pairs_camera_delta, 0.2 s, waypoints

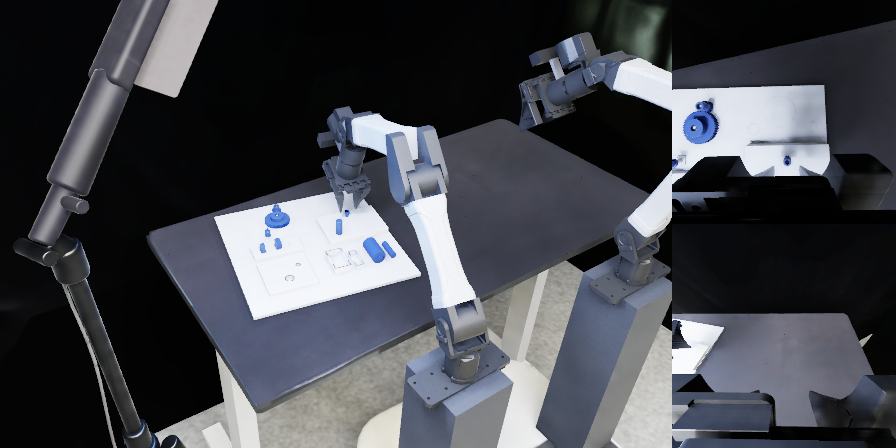R 472 -238 1446, -41 15 90, 84 -32 44, 74. L 31 -45 1483, -14 52 84, 93 -21 29, 37. Camera 886, 0 -81 -58

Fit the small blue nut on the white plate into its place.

R: position x=+0 y=+0 z=+0 rotation rx=-0.1 ry=+0.0 rz=+0.0 | L: position x=-4 y=+7 z=+8 rotation rx=+0.3 ry=+0.1 rz=+0.0 grip=-1
